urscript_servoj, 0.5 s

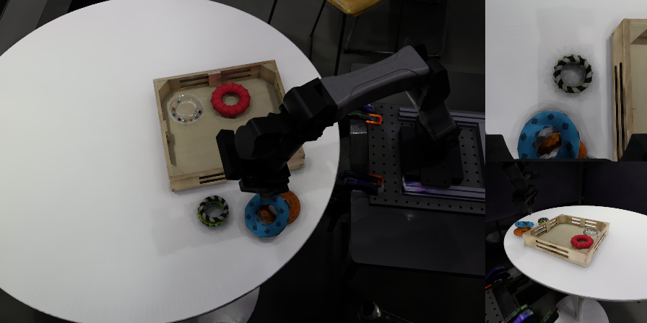R joints 30 119 119 -64 5 11, 402 222 101, 41 13 -90, 31 -95 0, 41. Camera 402 740 1071, 4 -51 -86, -100 -9 0
servoj([0.5208, 2.0798, 2.0694, -1.1192, 0.0898, 0.1833])
rq_move(115)

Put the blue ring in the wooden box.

servoj([0.5099, 2.2154, 2.0691, -1.1191, 0.0919, 0.1819])
rq_move(111)
